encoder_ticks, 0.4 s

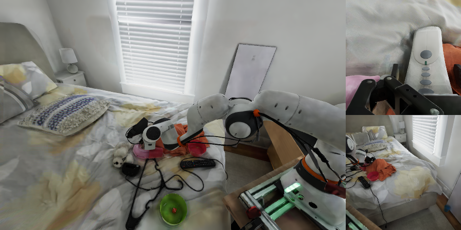R joints 40 85 0 -47 -72 148 -113, 698 497 -2, 73 -5 -69, 33 -85 41, 80. Camera -52 661 691, 75 -37 -56, -41 -91 5
2500,3014,2051,1515,1225,3731,767,80

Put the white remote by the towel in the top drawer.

2500,3015,2051,1524,1225,3728,764,80
